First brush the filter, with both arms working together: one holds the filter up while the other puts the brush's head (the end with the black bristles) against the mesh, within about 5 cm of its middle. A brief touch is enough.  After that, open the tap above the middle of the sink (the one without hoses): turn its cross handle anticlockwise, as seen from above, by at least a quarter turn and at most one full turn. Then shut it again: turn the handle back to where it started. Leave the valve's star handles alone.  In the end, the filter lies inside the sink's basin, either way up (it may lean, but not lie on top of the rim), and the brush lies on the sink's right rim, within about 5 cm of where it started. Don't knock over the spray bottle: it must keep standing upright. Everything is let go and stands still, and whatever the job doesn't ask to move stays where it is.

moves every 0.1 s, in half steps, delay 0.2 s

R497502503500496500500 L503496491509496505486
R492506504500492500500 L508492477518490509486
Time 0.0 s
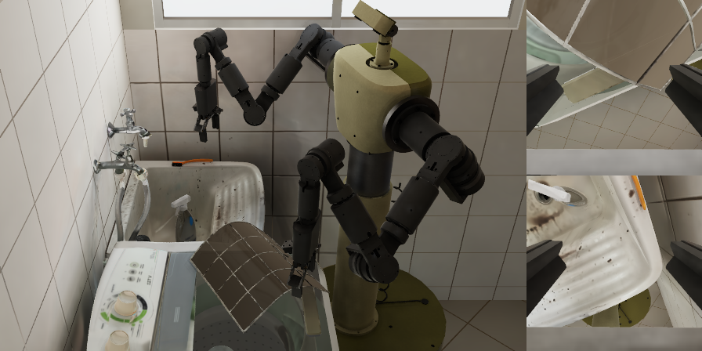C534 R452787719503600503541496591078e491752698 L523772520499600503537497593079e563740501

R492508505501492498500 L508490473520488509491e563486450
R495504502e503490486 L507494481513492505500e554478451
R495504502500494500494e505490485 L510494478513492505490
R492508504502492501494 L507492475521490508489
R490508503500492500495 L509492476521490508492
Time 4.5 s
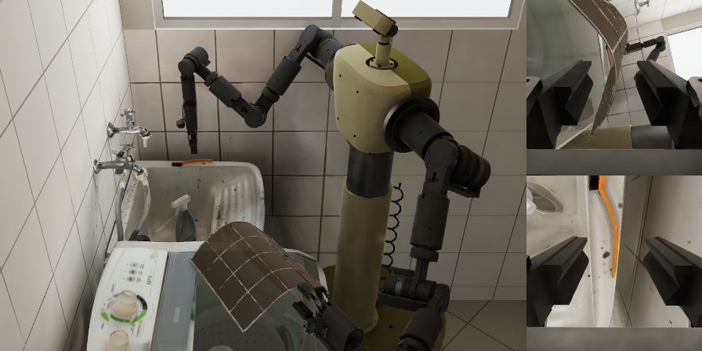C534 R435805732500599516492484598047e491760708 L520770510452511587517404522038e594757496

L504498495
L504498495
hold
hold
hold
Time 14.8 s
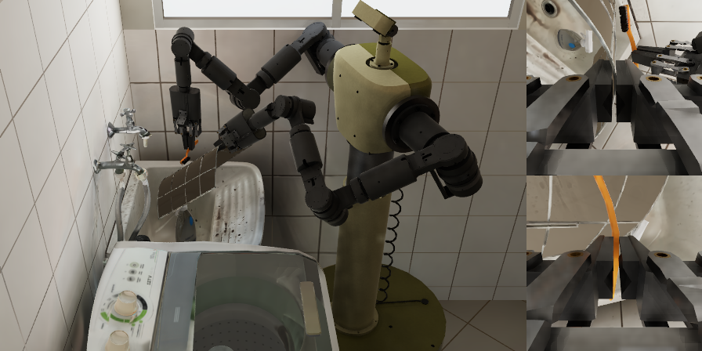C534 R438774682500600500405500532004e487735693 L464755654447567552447426542002e534731552

R505506498
R503506497
R503504499
R503504499
R503504499
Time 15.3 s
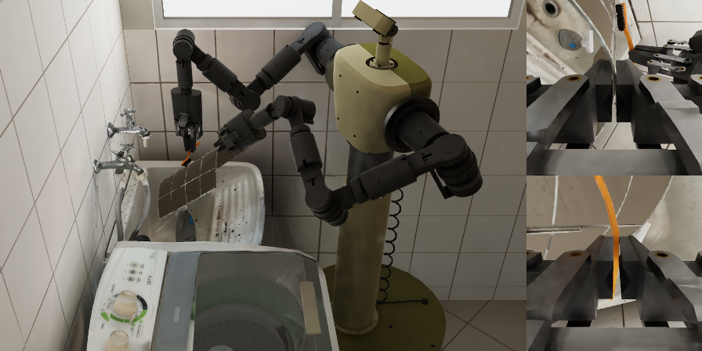C534 R438775680500600500405500532004e487736693 L464755654447567552447426542002e534731552

R505502498
R505504498
R503504499e497510509
R503502499e496508511
R504504499
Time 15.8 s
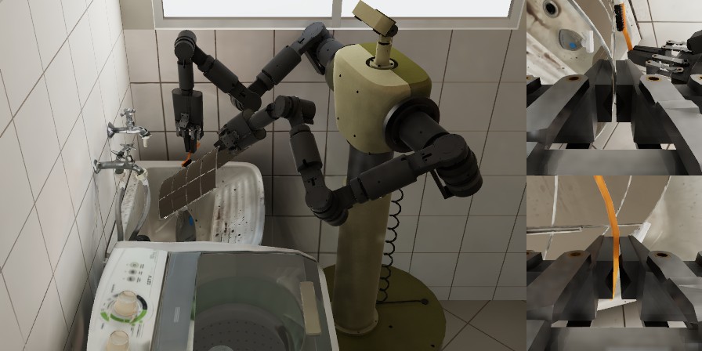C534 R439775680499600500406499533004e488738693 L464755653447567551447426542002e534731552

R505504498
R503504499
R503504499
R503504499
hold
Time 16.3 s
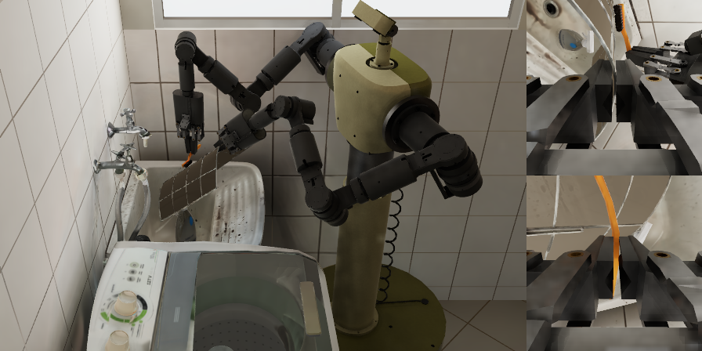C534 R439776680499600500406499533004e487739694 L464755653447567551447426542002e534731552

hold
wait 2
R498500510501502503497 L498512499
R496498522501508503497 L496524499500496500498
R496500528502510501497 L494528498e513546524
R494500528502510501497 L494528498e514550526
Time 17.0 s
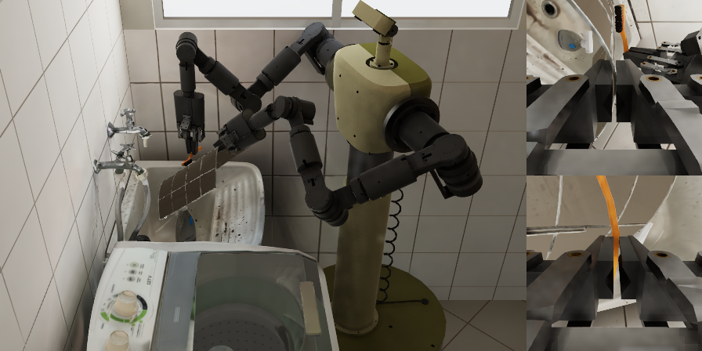C534 R440777681499600500406499533004e488740695 L463756654446567551448426541002e534732553

R493500525500512500497 L497534501501496496498
R493500525502512501497 L497530501
R496504524502512501497 L496528499501496498498
R496508522502512501497 L496528499e513534516
R497510520502512501497 L496530499e516538521
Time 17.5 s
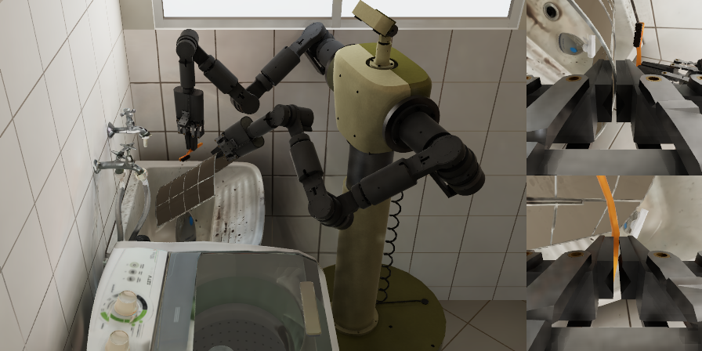C534 R439777687499600501409498541004e486741697 L461762653445567550446426540002e537741556

R498510518501514503497 L498532499501496498498
R499510519502514501497 L496528499
R498510518502512501497 L496528499501496498498
R497512520501512503497 L496530499e514528514
R499512519502512501497 L496530501501496498498e517530517
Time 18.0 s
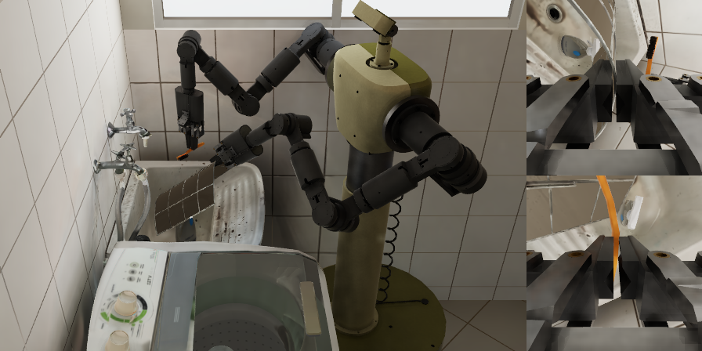C534 R438779692498600503414497550004e486744699 L460769653444567549445426538002e539747558

R498512518502514501497 L496530501
R498512518502514501497 L494528500
R498512518502512501497 L496530499501496498498
R498510518501512503497e509506493 L496528499e518526515
R498512518501514503497e510506491 L496528501500496500498e519528518
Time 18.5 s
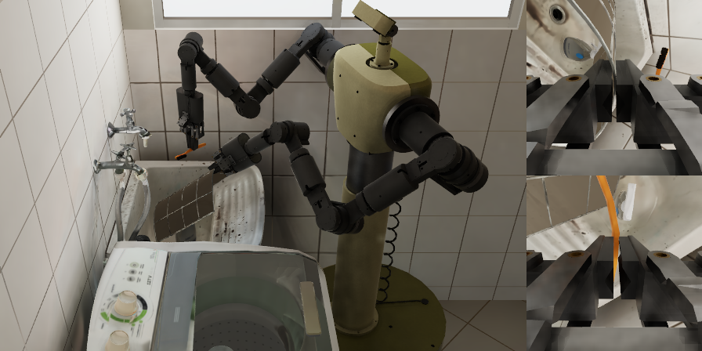C534 R438783697498600505421496561004e487747700 L458777653443567548443426536002e542753561

R499512519502514501497 L496530501
R499512519502512501497 L496528501501498498498
R498512518502514501497 L496528501503496499498
R498512518502514501497 L494530500e518524515
R498512518502512501497 L494528498500496500498e517522517
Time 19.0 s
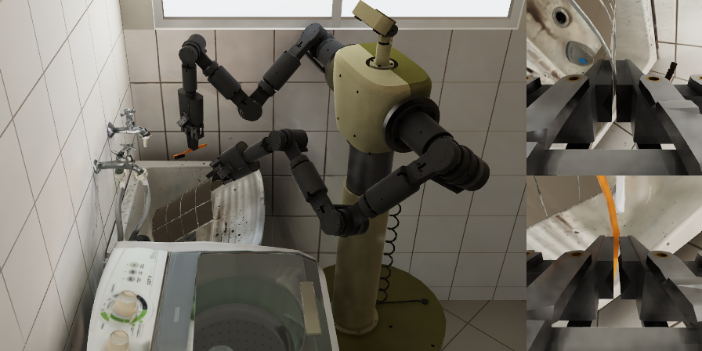C534 R438786702497600506429494570004e489749700 L456784653442567546442426534002e546758563

R498512518502512501497 L496530501
R499512519501514503497 L495528502501496498498
R499512519501514503497 L496528501
R498512518502514501497 L496528501500496500498
R498512518502514501497 L494528500e518520515
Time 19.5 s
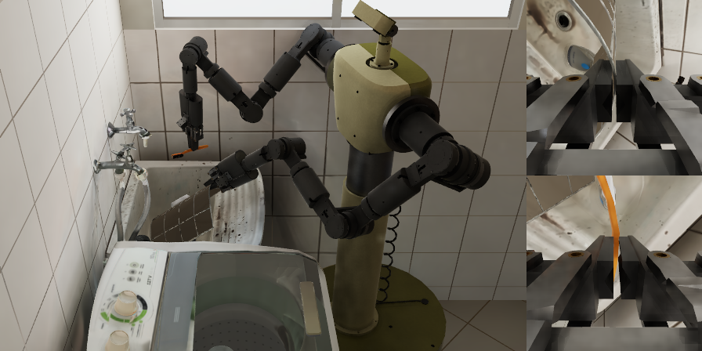C534 R437789706497600508437492578004e490751701 L454791652440567545441426532002e549762566

R498510518502512501497 L494526500500498500498e518518515
R499512519502512501497 L495526502503496499498
R499514521502514501497 L494528500502496501498
R499514521502516501497 L493528502
R498514523501516503497 L493528502502496501498
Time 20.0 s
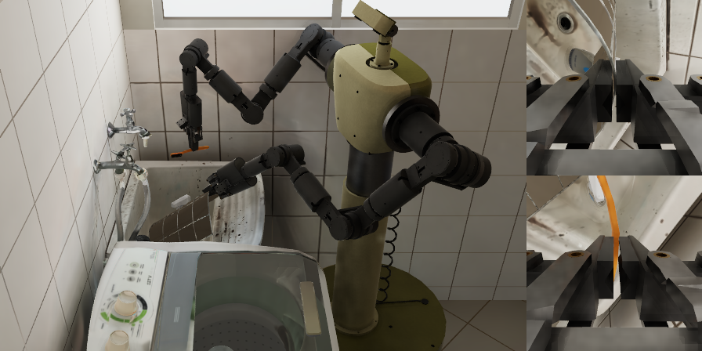C534 R437792711498600510447491584004e490754702 L452798653438566543441425530002e552766568

R498514523501514503497 L494528500
R498508512502508501497 L497518501
R497508514502510501497 L496516501500498500498e512510513
R499512521502516501497 L493522502502496501498e515512516
R500514523502516501497 L494528504
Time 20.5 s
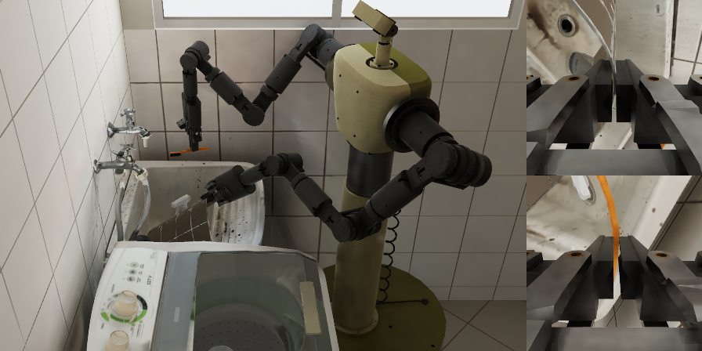C534 R437795716497599511458489590004e491756703 L450804653437565542441424528002e554768569

R498516523501516503497 L491528501502498501498
R497514520501514503497 L493522502
R499516519502512501497 L495520502502498501498
R499518521502512501497 L496520501
R501520522502512501497 L496520501502498501498
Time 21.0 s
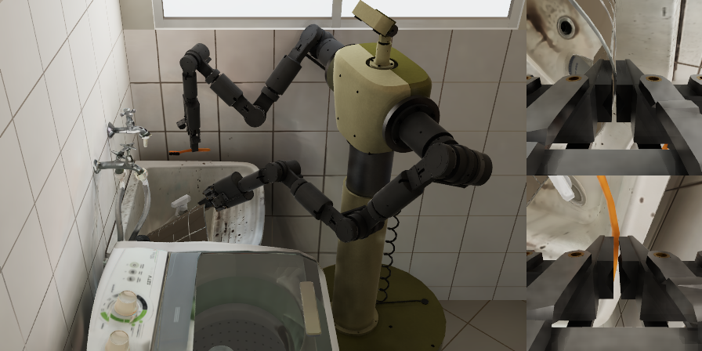C534 R436799721498599512469488594004e492757704 L448810653435564542442423527002e557770572

R501520520502512501497 L493520502501496503498
R499520519502512501497 L493520502
R498514516502510501497 L496514501
R501516515500508500497 L497510501
R501522515499506502497 L497510501
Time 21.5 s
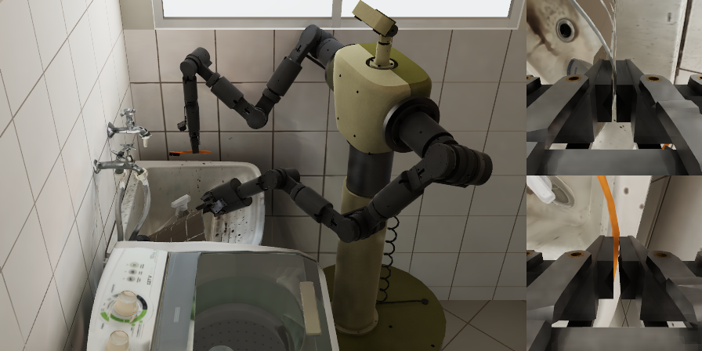C534 R436804727499599514481486597004e493760706 L446816653433562541442422524002e558770572

R501524515501506503497e507520515 L498510499502498501498
R502524513502508501497e506518517 L498510499
R503524516502506501497 L496510501
R501524515502506501497 L497512501
R501524515500508500497 L498510499500498500498
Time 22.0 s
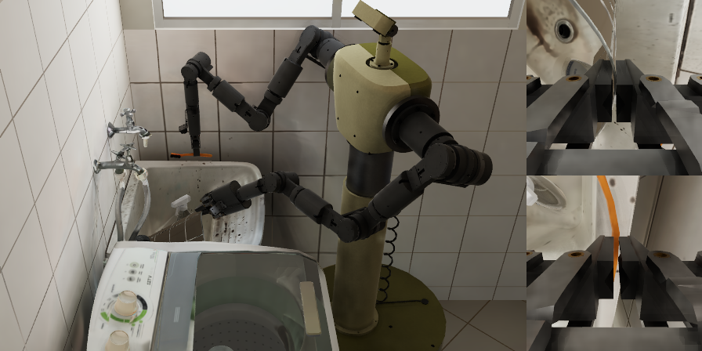C534 R437810731499599515487485598004e494764708 L445818653433561541442422523002e558770572

R502516513 L498508499
R502518507 L497510501
R499524504 L496514501502498501498
R499526504 L496514501
R501520504 L497512501
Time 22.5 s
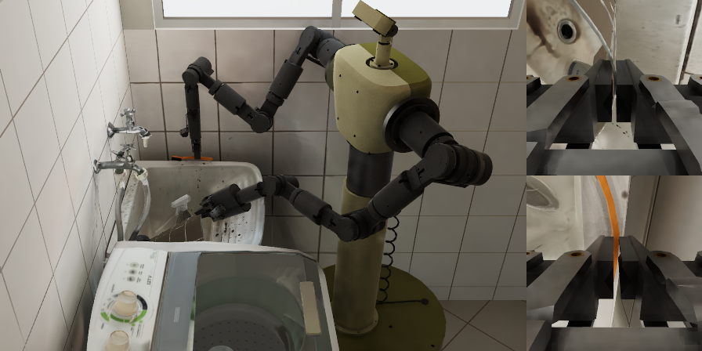C534 R437816734499599516491484598004e496766710 L445821654432561541442421522002e557770572

R501512504 L497510501
R499506502500502500523 L498506499500498500533
R497502501500502500523 L500502500499500502533
R499502502502500501522 L500502500502500501527
R501502496500500500508 L500502500501498498508
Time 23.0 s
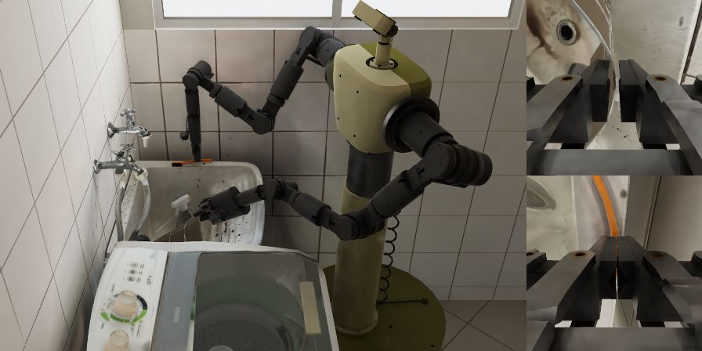C534 R437819735499599516491484598008e497768710 L444823654431560540443421521017e556769572

R501502496
hold
R501502496
R500476494 L524478487498500495508
R501450492 L548454475495500490508
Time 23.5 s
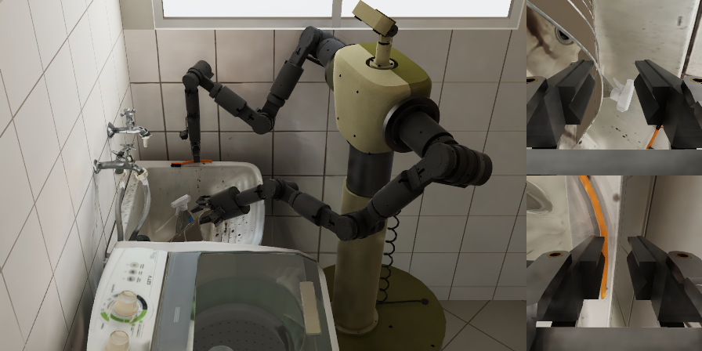C534 R436819736498598517491483598019e497767710 L444823654431560540443421521034e557770572

R497438490 L556446463496500494507e531532479
R490434486 L557448459e546542485
R486428480 L559440454
R482420474 L556428450
R485450484 L531458473
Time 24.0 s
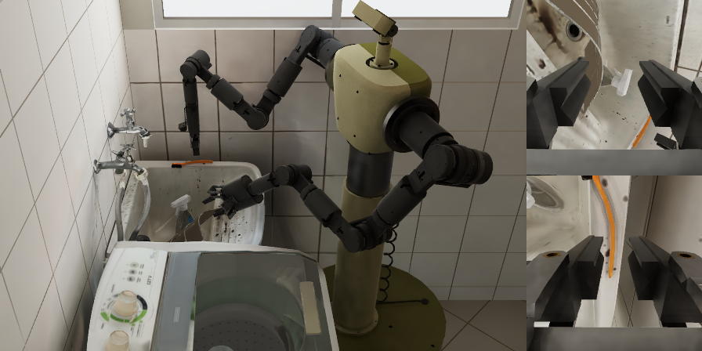C534 R436806731500599515491485598021e492762709 L456809647434563540440423523041e562775566

R494488498 L506492494e507506509
Le508504513
hold
hold
hold
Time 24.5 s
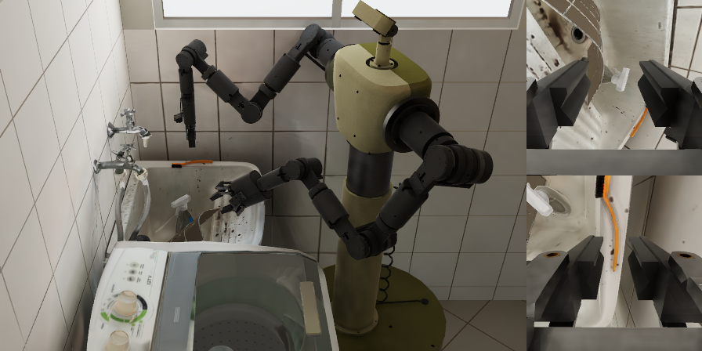C534 R434797728499599515491485598021e488756707 L462802642434564539440423524041e564777563

R483462481489506507511
R467422462481512512511
R461410456477512515516
R461410456476512515511
R462412452476512513515
R463410450478510513510
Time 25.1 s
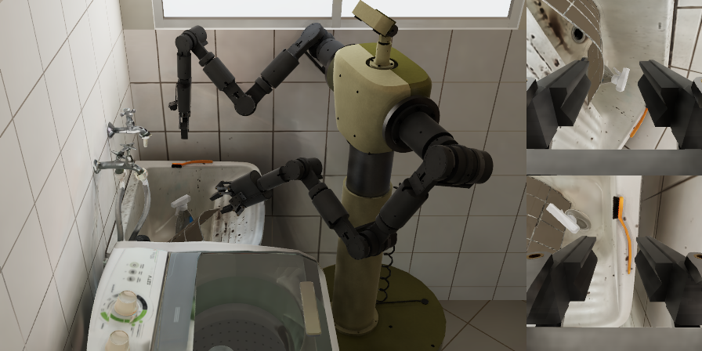C534 R428783722492600503500497600035e483745705 L462802642434564539440423524041e564777563

R464412447481510512510
R465414443481510512506e494426470
R466418441483508513508e499430472
R467418439483508511506
R467418439481508510508
